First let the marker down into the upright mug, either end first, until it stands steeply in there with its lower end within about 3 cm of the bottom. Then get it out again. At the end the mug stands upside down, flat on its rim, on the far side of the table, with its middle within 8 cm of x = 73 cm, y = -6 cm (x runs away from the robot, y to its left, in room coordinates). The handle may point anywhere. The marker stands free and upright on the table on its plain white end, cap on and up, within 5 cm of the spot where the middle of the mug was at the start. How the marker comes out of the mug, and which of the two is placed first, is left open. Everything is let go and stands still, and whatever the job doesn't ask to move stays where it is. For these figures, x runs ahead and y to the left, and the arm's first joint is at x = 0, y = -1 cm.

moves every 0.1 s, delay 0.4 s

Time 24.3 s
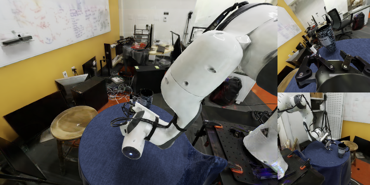C535 R509632391514527595589539476088e562512311

R505494499500500491500
R504493498500501494500
R504493498500501496500
R504493498501501496500
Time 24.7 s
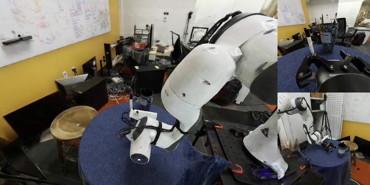C535 R513636392510523597599506489088e561516310

R503494498
R502494499
R500495500
R500496501
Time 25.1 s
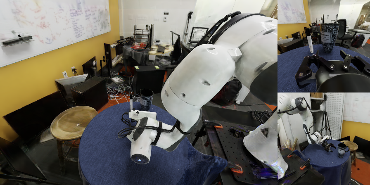C535 R513636392510522597599501490088e561516311

R500498500
hold
R502501499
R502501499
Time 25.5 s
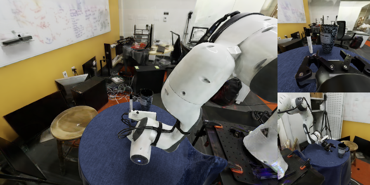C535 R514635392511521597599499489088e561515311

hold
hold
hold
hold
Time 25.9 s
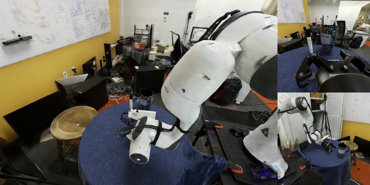C535 R513634392511522597599499489088e561514312

hold
R500501507
R501503513
R503507528
R505511542
R505515548
R505520549
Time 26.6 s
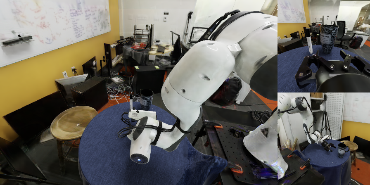C535 R514634392511522597599499489088e561514312

R503520542498500502500
R499520534498500503500
R495518525499499503500
R493517519499499503500
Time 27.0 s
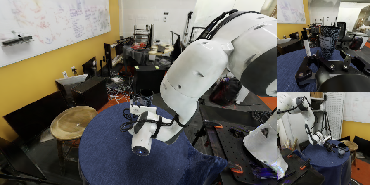C535 R516634402512520597599497488088e560515316

R494515514500499503500
R494514510499499503500
R494514508499500503460
R494513507499500503460
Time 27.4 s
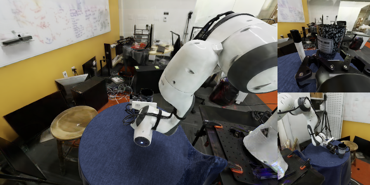C535 R518636411512521597599497488088e560516321

R494513506499500503460
R495513507499500503460
R495513506499500503460
R496513504499500502460
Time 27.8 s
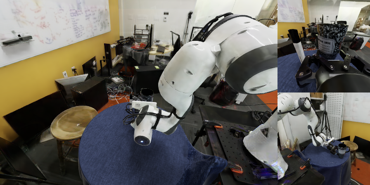C535 R518637412512521597599497488083e559517321

R498513501
R499512499
R500512498
R501512497
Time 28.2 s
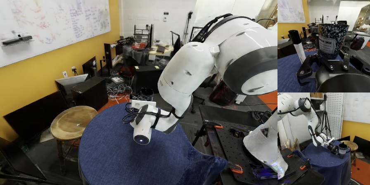C535 R517637414512521597599498488079e559518321

R500502493
R500491489
R496469479499500505490
R492447468499500510490
R485438458501501521490
R483432453504503530490
R484439454505505537490
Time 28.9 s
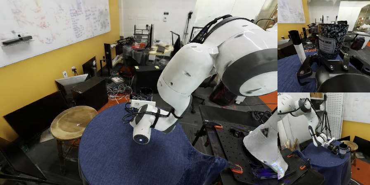C535 R516637414512521597599499488079e559518321

R487449459506506540490
R490456464508507541490
R490460467509507541490
R488460468509507542490
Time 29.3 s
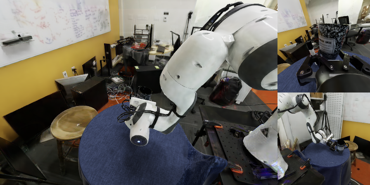C535 R508628405505524597597522489079e561511317

R484460468510507542490
R481459469510507543490
R480461470510507543490
R479464473509507543490
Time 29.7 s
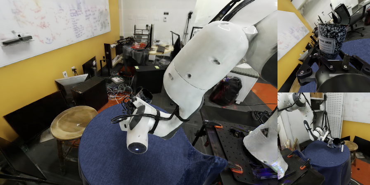C535 R501623394499523597579560487079e563508310

R480468476509507543490
R480470480508506543490
R480472484507505543490
R480474487506505543490
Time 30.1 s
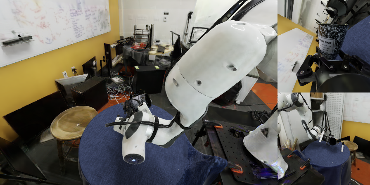C535 R494618385495518598544589486079e564508305

R481474490506504543490
R482475492505504543490
R482476494505503542490
R482478495504502542490
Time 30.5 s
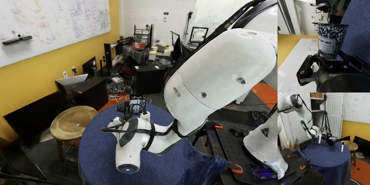C535 R486616379491514599500599486079e564512301

R481478496504501543490
R480479496504501543490
R478479496504500543490
R477479495504499543490
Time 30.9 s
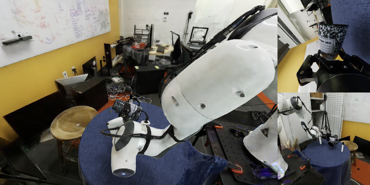C535 R480616378487511599457589484079e563516299

R477479495504499543490
R477479495504499543490
R476479495504500543490
R480488495505500538490
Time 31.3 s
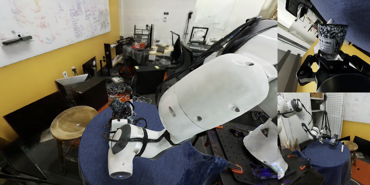C535 R475616377484507598423561483079e562521298

R483497496505501532490
R491503496506502521490e498537503
R496505497506503512490
R499496498506504506490
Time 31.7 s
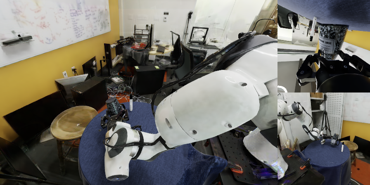C535 R468617377479502598405523479079e561528297

R500487499505505504490
R501487499503505502490
R504487500503505501490
R505486499504505500490
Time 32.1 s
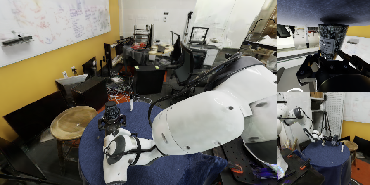C535 R464623376477497597403502477079e561538298

R506486499504505500490
R505487498504504499490
R503488499503503499490
R501490499502502498490
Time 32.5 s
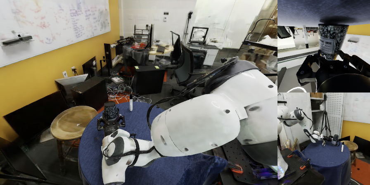C535 R463623376478496597403499478079e561540298

R500492500
R500494500
R500496500
R501497500
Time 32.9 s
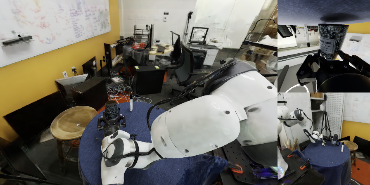C535 R464622376481493598402499480079e561541298

R501498500
R501500500
R501502500
R501504500
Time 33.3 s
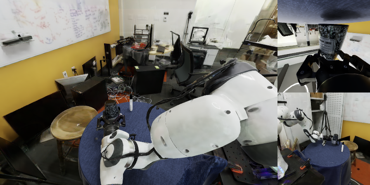C535 R464621376481492598402501481079e561541298

R501505500
R500505500
R500505500
R500505500499500500514
R500505500499500500510
R500505500500500500510
R499506500499500500505
R500508500
R500508500
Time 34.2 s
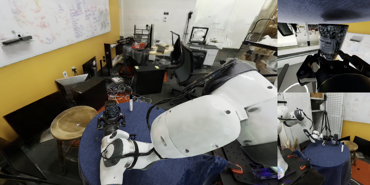C535 R464621376482492598402501482081e561541298

R500508500
R500508500
R499506500
R499505500
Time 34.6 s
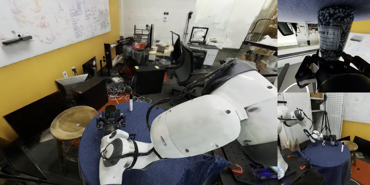C535 R464620376482492598402501482088e561541298

R499503500
R499501500
hold
R501497490
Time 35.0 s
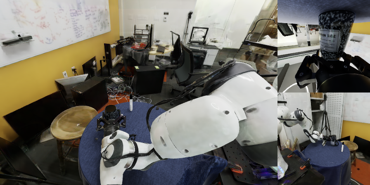C535 R465621376482492598402501482088e561542299

R503495480
R508488458
R513482438
R534476442493501498460
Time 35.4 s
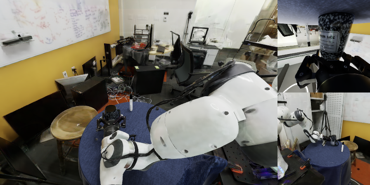C535 R464622376482493598402501482088e561542298

R553472455485502496460
R572470484476503494460
R584472507468503494468
R588476529463503494477
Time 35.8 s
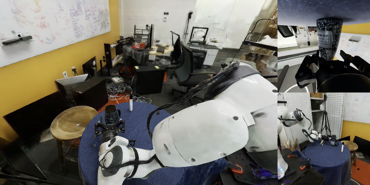C535 R464622365481495598402499481087e562539295

R593483541461503493485
R581492556464502493495
R562497564467501494500
R538501568472500495500
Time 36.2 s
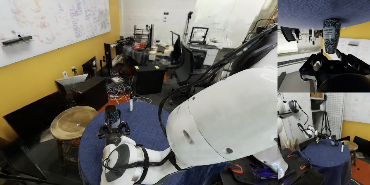C535 R474617358482514597402500482055e566519292

R519505569477499495500
R508505555484498496500
R503506541489498497500
R502504519494498498500
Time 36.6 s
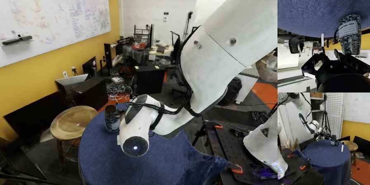C535 R489615376487548587401499486045e571493307

R502503503497498498500
R503504494499498498500
R505505492499498497500
R506504494
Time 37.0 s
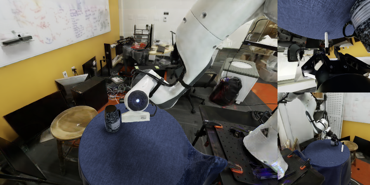C535 R491616396489563577401498487045e572489321

R507504496
R507504497
R508503497
R507503497
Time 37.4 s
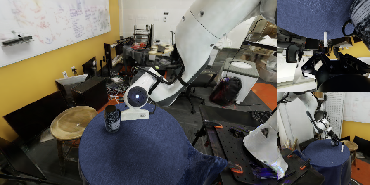C535 R490616396488564576401498485045e572489323

R505501498
R503499498
R501498499
R500497500
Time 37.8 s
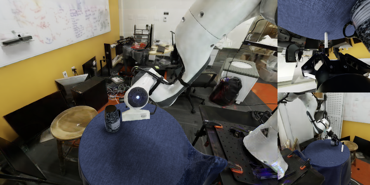C535 R491617396488565576401500484045e572489323

R500497501
R500497501
R500497501
R500497501
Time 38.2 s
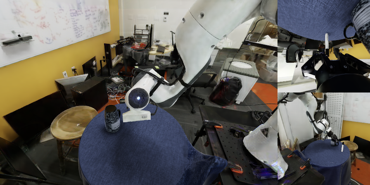C535 R492618395489565575401501485045e572489323

R500497501
R501498501
hold
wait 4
R499504505
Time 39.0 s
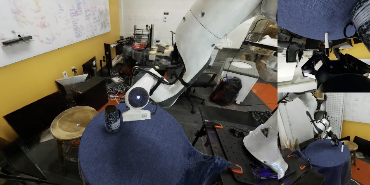C535 R492617395489565575401501485045e573489323

R499509511
R497519522
R496529533
R493535537
R489537538
R486532532
R485526525502498501500
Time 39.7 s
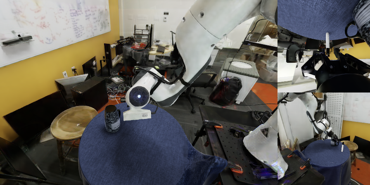C535 R493618398489565575401501485045e572489324

R485519516502498502500
R485513511502497502500
R487510507502498502500
R488509507502498502500
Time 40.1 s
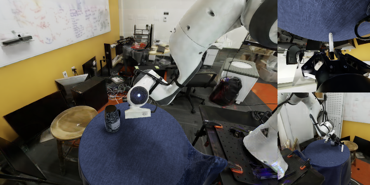C535 R494625406491566574401501487045e569495327

R490509506502498502460
R490509506502498501460
R492509506501499502460
R494507504501500502467
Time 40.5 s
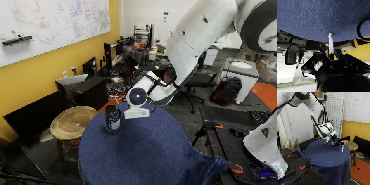C535 R493627408491566575401501486045e567498328

R496505502500500501476
R499503500500500501483
R501503498499501500483
R501503498499501500483
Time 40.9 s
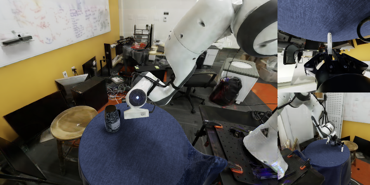C535 R491628409489565575401501485021e566499329

R502503497
R502503497
R502503497
R502503497
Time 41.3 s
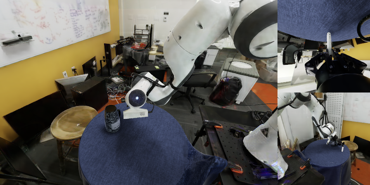C535 R490628410488564576401500484018e566500329

R503494497
R504485497
R521479500
R539473502
R555474504
R567476503
R565481499
R559486495
R543493492
R530499491
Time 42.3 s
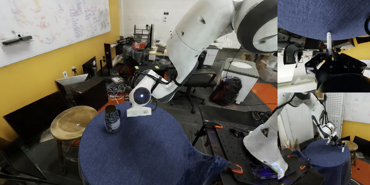C535 R497626413488564576401500484018e568497330

R519500491
R512500493
R508497495
R506495496
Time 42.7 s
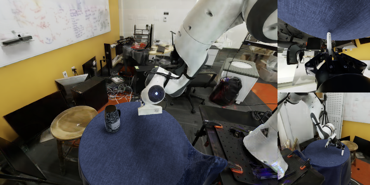C535 R511627415489565575401500485018e571492329

R506495496
R506495496
R506495496
R506495496
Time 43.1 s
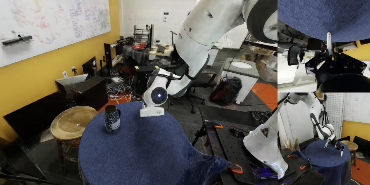C535 R513628414489565575401500485018e571492329

R506495496
R505495497
R503495498
R502495500
R500495501
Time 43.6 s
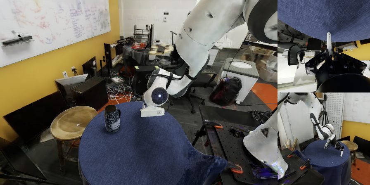C535 R514628413489565575401500485018e571492328

R500495501
R499496500
R500498499
R500499500
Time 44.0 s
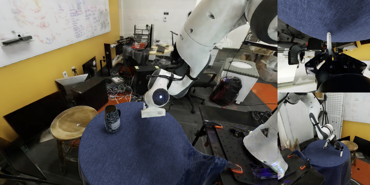C535 R515628413489565576401501485018e571492327

hold
hold
hold
hold
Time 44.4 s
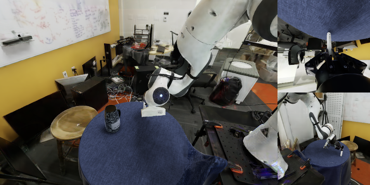C535 R515627413489565575401500486018e571491327

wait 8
R499502500
R499503500
R499502500
R499502501
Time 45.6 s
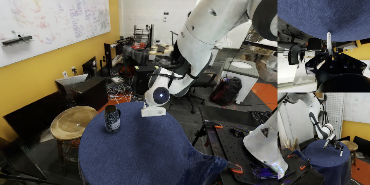C535 R515627413489565575401500485018e571491327

R499502501501500500525
R499501501501500500525
R499501501501500500525
R499501501501500500517
R499501501501500500508
R499501501
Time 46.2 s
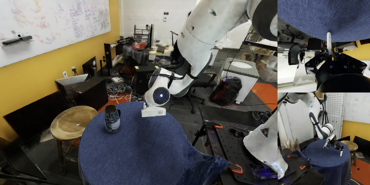C535 R515627413489565575401500485022e571491328

R499501501
R499501501
R499501501
R499501501
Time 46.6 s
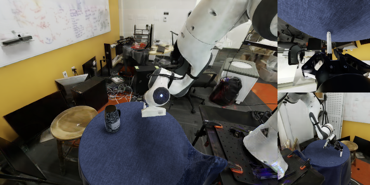C535 R515627413489565575401500485043e571491328

R498501501
R498500501
R500495495
R501490489
R504478476
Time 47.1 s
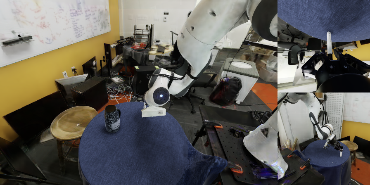C535 R515628413489565575401500485043e571491328

R507468465
R512458455
R517453450
R521457455498502499540
